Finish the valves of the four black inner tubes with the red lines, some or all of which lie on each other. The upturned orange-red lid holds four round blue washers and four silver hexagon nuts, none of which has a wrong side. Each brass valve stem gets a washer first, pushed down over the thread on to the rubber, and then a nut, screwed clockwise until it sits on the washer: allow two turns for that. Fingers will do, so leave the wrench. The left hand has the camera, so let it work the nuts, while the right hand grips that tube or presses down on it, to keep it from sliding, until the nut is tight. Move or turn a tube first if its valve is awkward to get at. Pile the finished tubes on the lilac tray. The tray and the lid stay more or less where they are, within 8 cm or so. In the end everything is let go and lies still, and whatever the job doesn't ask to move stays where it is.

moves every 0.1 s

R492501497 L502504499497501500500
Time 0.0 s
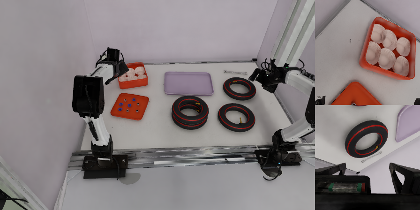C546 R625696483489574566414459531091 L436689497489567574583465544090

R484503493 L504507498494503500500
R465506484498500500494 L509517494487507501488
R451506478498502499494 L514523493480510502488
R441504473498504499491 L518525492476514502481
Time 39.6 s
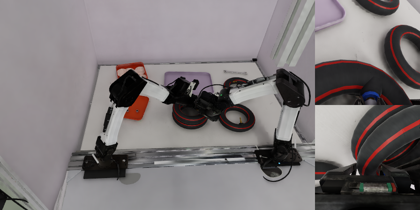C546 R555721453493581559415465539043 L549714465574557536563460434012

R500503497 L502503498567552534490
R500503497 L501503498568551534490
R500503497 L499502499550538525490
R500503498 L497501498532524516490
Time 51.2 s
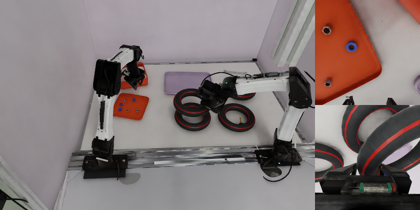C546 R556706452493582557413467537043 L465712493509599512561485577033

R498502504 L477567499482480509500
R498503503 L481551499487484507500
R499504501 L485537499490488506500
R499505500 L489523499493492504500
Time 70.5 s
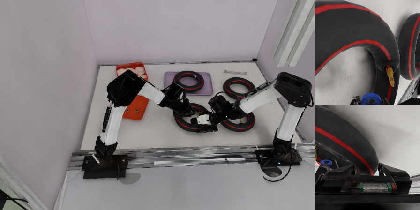C546 R543731436435574516519536409043 L541725455574566514567426490019

R502503499 L515477504508504491500
R502503499 L514478503507504491500
R502503499 L513479503507504492500
R502503499 L511483502506504494500
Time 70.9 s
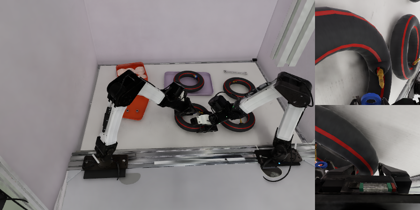C546 R543731436435574516519536409043 L544722456577562515564424486019

R502503499 L507487502504503495500
R502503499 L504492501502501497500
R502503499 L501496500
R502503499
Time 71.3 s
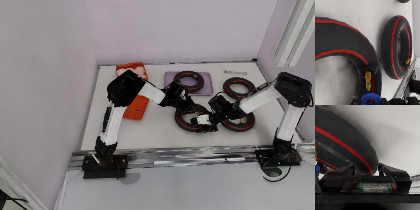C546 R543731436435574516519536409043 L546719456580558515560422482019

R502503499 L498500499
R502503499 L498500499
R502503499 L498500499
R502503499 L498500499
R502503499 L498500499
R502503499
R502503499
R502503498
R502503498
R502503499
R502503499 L498501499
R502503499 L498501499
R502503499 L498502499
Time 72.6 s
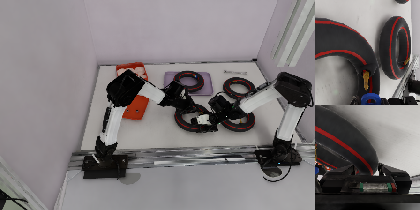C546 R543731436435574516519536409043 L546719456580558516560422482019

R502503499 L498503499
R502503499 L498504500
R502503499 L499503500
R502503499 L501505499
R502503499 L503507499500498500500
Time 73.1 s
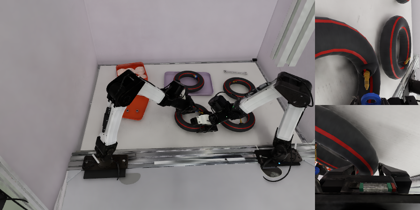C546 R543731436435574516519536409043 L546719456580558515560422483019

R502503499 L505509499
R502503499 L507511499501497499500
R502503499 L506509502501497499500
R502503499 L506511504501497499500
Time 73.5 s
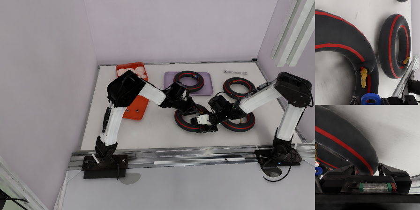C546 R543731436435574516519536409043 L547719454580558517560422483019

R502503499 L506513505
R502503499 L504513506
R502503498 L504514505
R502503499 L503514504
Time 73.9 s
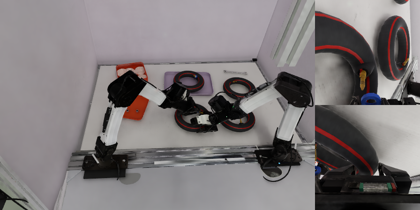C546 R543731436435574516519536409043 L547719455580557518560421484019

R502503499 L503513504
R502503499 L503512504
R502503499 L503513504
R502503499 L502511503
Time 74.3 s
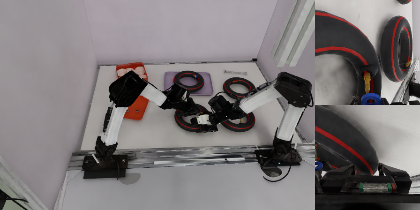C546 R543731436435574516519536409043 L548722455580558518560422484019

R502503499 L502505503
R502503499 L503498502
R502503499 L503495502
R502503499 L502496502
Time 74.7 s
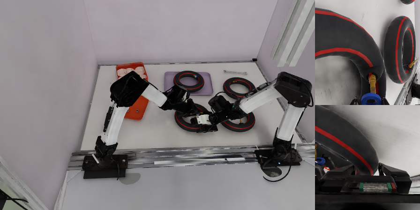C546 R543731436435574516519536409043 L548723455579558518561422484019

R502503499 L501497501
R502503498 L501497501
R502503499 L501497501
R502503499 L501497501
R502503499 L501497501
R502503499 L501497501
R502503499 L501498501
R502503499
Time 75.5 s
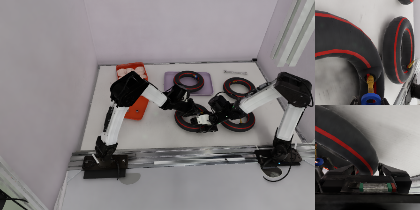C546 R543731436435574516519536409043 L548722456580558518560422484019

R502503499
R502503499
R502503499
R502503499 L501501501
R502503498 L502501501
R502503499 L503503501
R502503499 L504506501
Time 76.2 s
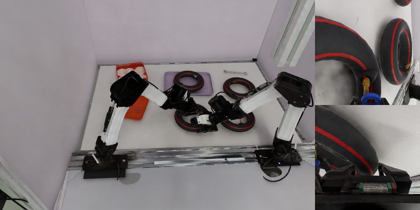C546 R543731436435574516519536409043 L549721456580557519559421483019

R502503499 L503507500
R502503499 L502506500
R502503499 L501503499
R502503499 L501503499
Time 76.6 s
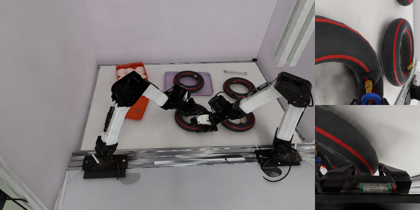C546 R543731436435574516519536409043 L549722456580557518560422484019

R502503499 L501503499
R502503499 L501503499
R502503499 L500503499
R502503499 L500502499
R502503499
R502503499
R502503499
R502503499 L501503501
R502503499 L503506501
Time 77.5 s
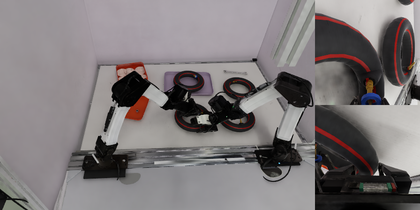C546 R543731436435574516519536409043 L550723456580558518560422484019

R502503499 L504506501
R502503499 L506505502505503501500
R502503499 L506505502510506502500
R502503499 L506504502511507503500
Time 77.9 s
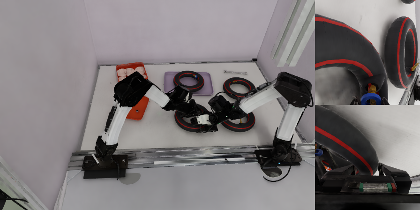C546 R543731436435574516519536409043 L551725457580558518560422482019

R502503499 L506504502515510504500
R502503499 L506504502518512505500
R502503499 L504503501515510504500
R502503498 L504504501516511504500
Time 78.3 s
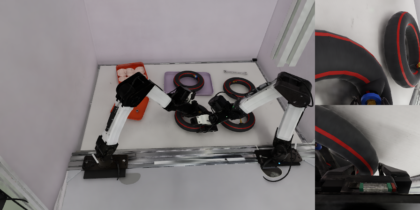C546 R543731436435574516519536409043 L553726457580558519560428466019

R502503498 L505504502517512504500
R502503499 L505503502515511504500
R502503499 L504502501511508503500
R502503499 L501501500507505502500
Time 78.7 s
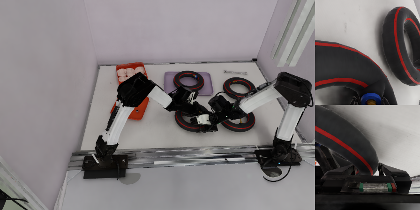C546 R543731436435574516518536409043 L554727458580558519559433455019

R502503498 L501501500504503501500
R502502498 L501501500503502501500
R502503498 L501501500503502501500
R502503497
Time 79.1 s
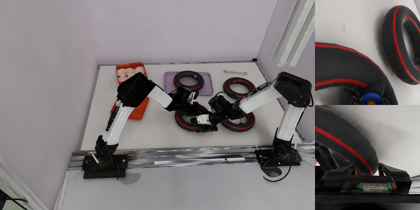C546 R543731436435574516518536409043 L554727458580558519558435452019

R502503498
R501503497
R502503498
R502503497
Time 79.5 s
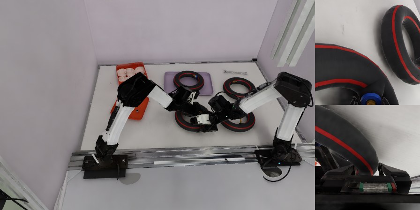C546 R543731437435574517518536408043 L555727458580558519558436450019

R502502498 L500501499499500500514
R502503497 L500501499499500500509
R502503497 L500501499499500500506
R501503497
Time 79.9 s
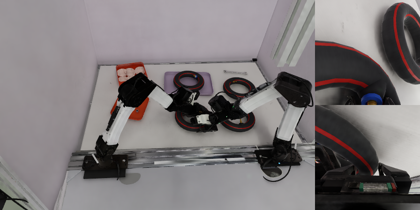C546 R543731437435574517518536409043 L555728457579558518558436450029

R501503497 L498497501
R502503497 L498497501
R502503497 L498497501
R502503498 L494494500499499501500
R502503497 L490490498499499503500
R502503497 L478478495497499507500
R502503497 L468465492497499510500
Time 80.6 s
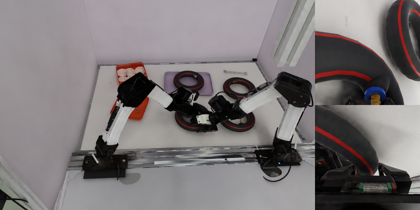C546 R543731437435574517518536409043 L553727456577562516561437452029

R502503498 L466441493495494513500
R502503498 L466427496493490515500
R502503497 L450440503488484518500
R501503497 L431459507484479521500
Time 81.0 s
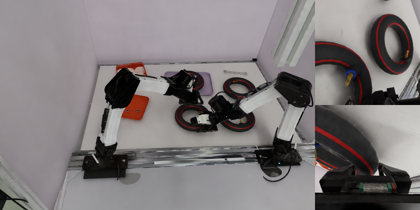C546 R543731437435574517518536409043 L546704456570568520569441458029

R502503497 L408491508481477523500
R502503497 L397509509480476524500
R502503497 L397512508481478522500
R502503497 L399511505482479520500
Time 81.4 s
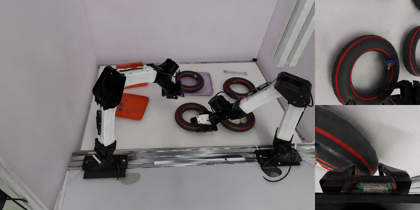C546 R543731437435574517518536409043 L520701464552582523586451484029

R502503498 L400510501482480519500
R502503498 L401511499482481519500
R502503497 L402510498482481519500
R502503497 L404508498482483519500
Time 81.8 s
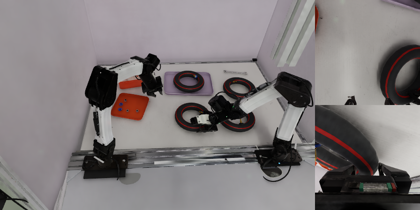C546 R543731437435574517518536409043 L495703468536591520592462507029

R502503497 L410513498482482519500
R502503498 L416519499483482519500
R502503497 L439543495482482519500
R502503497 L459564490481483519500
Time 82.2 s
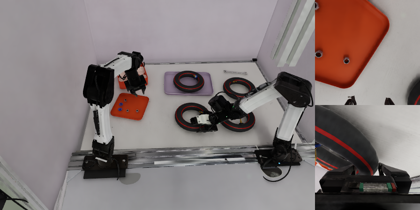C546 R543731437435574517518536409043 L469708473516598513593481533029

R502502497 L478567488483486516500
R502503497 L487563486485487513500
R502503497 L491546488490489510500
R502503497 L493532490493491508500
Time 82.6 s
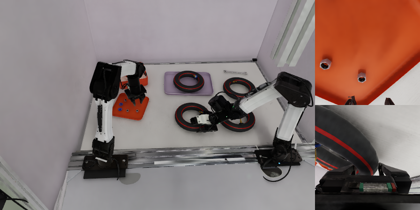C546 R543731437435574517518536409043 L466724472505600502590494543029

R502503497 L493520489495494506500
R502502497 L493514488495496505500
R502503497 L493513486494497504500
R502503497 L493513485494498504500
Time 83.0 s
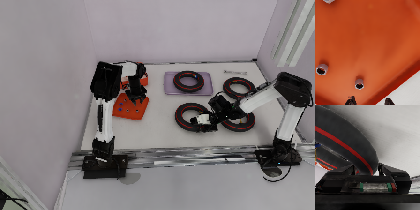C546 R543731437435574517518536409043 L467725474504600504589495546029

R502503497 L493513484494498504500
R502503497 L493513484493498504500
R502503498 L493511485494499504500
R502503498 L495506490496499503500
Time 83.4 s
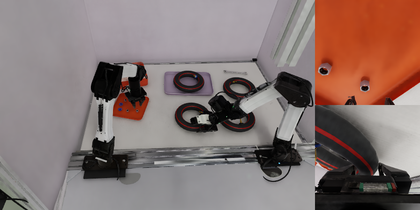C546 R543731437435574517518536409043 L465728471502600501588498547029

R502503497 L497502492497500502500
R502503497 L498500495
R502503497 L499499498
R502503498
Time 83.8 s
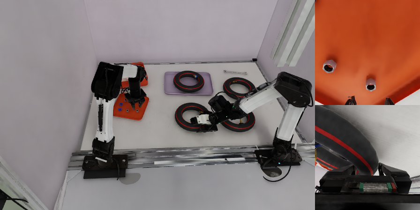C546 R543731437435574517518536409043 L465729470500600499588500548029

R502503497
R502502497
R502503497
R502502497
R502503497 L501504501501499500500
R502503497 L501509501501498500500
R502503497 L501512501501497500500
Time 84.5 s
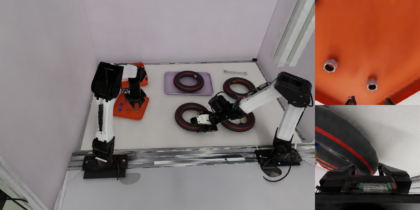C546 R543731437435574517518536409043 L465729469500600498588501548029

R502503497 L502514501501496499500
R502503497 L502513503501497499500
R502503498 L503512503501497499500
R502503498 L503512504
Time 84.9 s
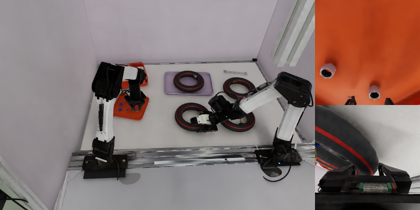C546 R543731437435574517518536409043 L464732469500600498587502550029

R502503497 L503512503
R502502497 L502510503
R502503497 L502507503
R502503498 L502505503
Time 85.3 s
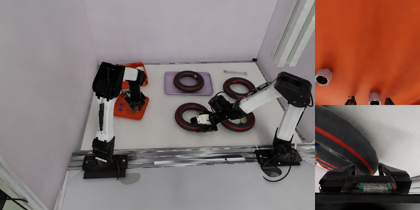C546 R543731437435574517518536409043 L464734469500600498586502551029

R502502497 L502504503
R502502497 L502504502
R502503497 L502503502
R502503497 L502502501
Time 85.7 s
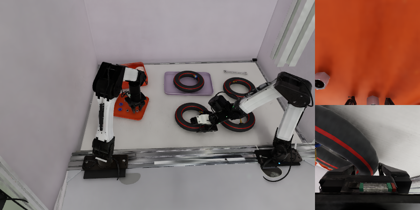C546 R543731437435574517518536409043 L465735469500600498586501551029

R502502497
R502503497
R502503497
R502503497
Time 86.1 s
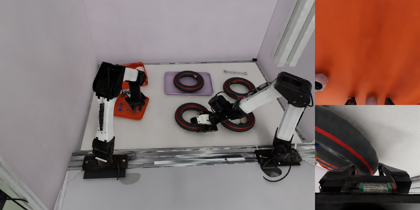C546 R543731437435574517518536409043 L465735470500600499586500551029

R502503497 L500500499500501500478
R502503497 L500500499500501500478
R502503497 L500500499500501500487
R502503498
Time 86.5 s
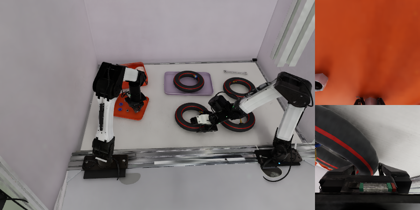C546 R543731437435574517518536409043 L465735469500600499586501551012

R502503498
R502502498
R502503497 L500494500
R502503497 L500488500
R502503497 L508468499502502495490
R502503497 L516448498504503490490
R502502497 L538434495508505481490
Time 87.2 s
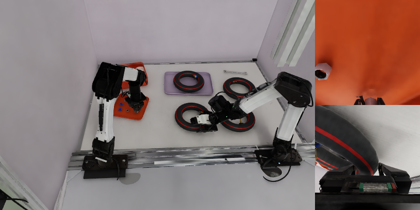C546 R543731437435574517518536409043 L466732467503600497586499551012

R502503497 L558424496514507472490
R502503497 L577439493515508467490
R502503497 L588459489514508465490
R502503497 L593479487512507465490
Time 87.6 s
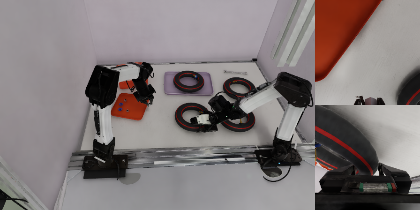C546 R543731437435574517518536409043 L483716464526596508587473541012

R502503497 L594489487511506465490
R502503497 L597485493513504464490
R502503497 L599476499516503461490
R502502498 L602472502518503460490
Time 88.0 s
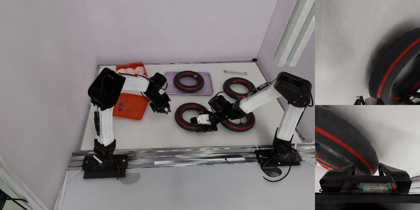C546 R543731437435574517518536409043 L509721455550586509580450532012

R502503498 L602472502517504459490
R502503497 L590480507514503465490
R502503497 L576488511511501472490
R502503497 L555489516508499480490
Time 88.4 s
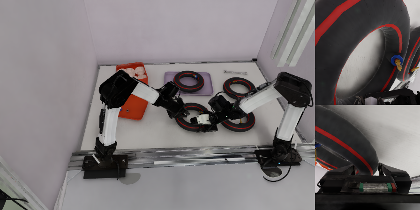C546 R543731437435574517518536409043 L535723451572568514565427522011

R502503497 L541486518507498484490
R502503497 L531479519507498487490
R502503497 L527474521507498488490
R502503498 L523471519507499490490
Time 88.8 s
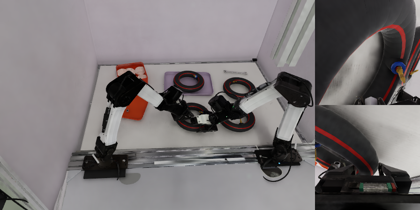C546 R543731437435574517518536409043 L540727452575565514561424522011

R502503497 L520472517507499491490
R502502497 L516475514506499492490
R502503497 L515477513506499493490
R502503497 L514477513506499493490
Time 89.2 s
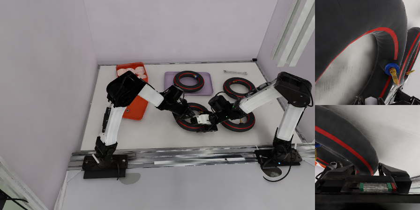C546 R543731437435574517518536409043 L542725453576563515560423521011

R502503497 L514478513506499493490
R502503497 L512479512505499493490
R502503498 L508485508503499495490
R502503498 L504494504
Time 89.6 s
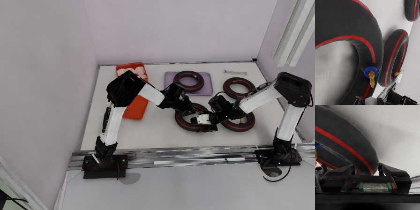C546 R543731437435574517518536409043 L545720456580558518555418518011

R502503497
R502503497
R502503497
R502503497
R502503497
R502502497 L502502501500501501490
R502502497 L504504501500502501490
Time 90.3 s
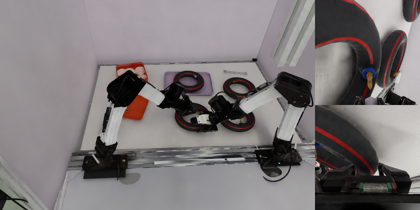C546 R543731437435574517518536409043 L546720456580557519554418518011

R502502497 L507505501500503501490
R502503497 L507507500500504501490
R502503498 L504506498500504502490
R502503498 L504505496500504501490
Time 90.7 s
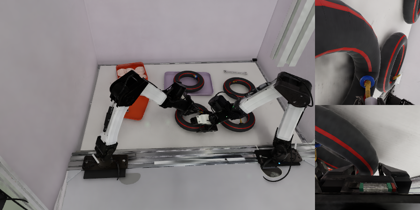C546 R543731437435574517518536409043 L548721458580557519554418518011

R502502497 L503505495500504501490
R501502497 L503504495500504501490
R502503497 L502504494500504501490
R502503497 L502502494500504501490
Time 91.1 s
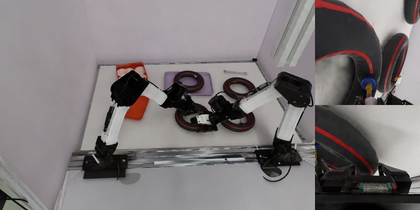C546 R543731437435574517518536409043 L548722458580557519554418518011

R502502497 L501501494500504501490
R502502497 L501501494500504501490
R502503498 L501502493500504501490
R502503497 L500503494499503501490
R502503497 L500503494
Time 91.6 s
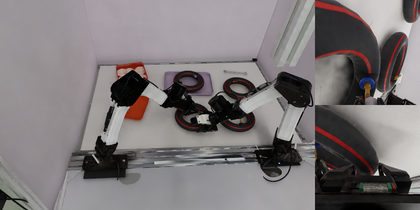C546 R543731437435574517518536409043 L549721458580557518555418516011

R502503497 L500503494
R502503497 L500503495
R502503497 L500503495
R502503497 L500502495
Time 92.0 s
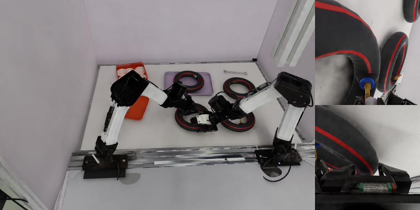C546 R543731437435574517518536409043 L549721458580557518555418516011

R502503497 L500502495
R502503497 L500502495
R502503497 L500502495
R502502498 L500502496
R502502498 L500502496
R502503497 L499503495
R502502497 L499503494
R502503497 L499503494
R502502497 L499503494
R502502497 L499503494
R502503497 L499503494
R502503497 L499503494
R502503497 L499503494
R502502497 L499503494
R502502498 L499503494
R502503498 L498502501
